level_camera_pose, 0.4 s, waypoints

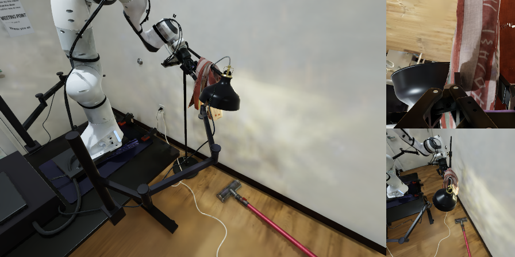R 24 486 998, 56 64 -53, 56 19 81, 45. Camera 710, 0 65 76, 100 0 0
R506621499556564447556519581045

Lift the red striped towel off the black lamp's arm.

R504620498555564446557519580005
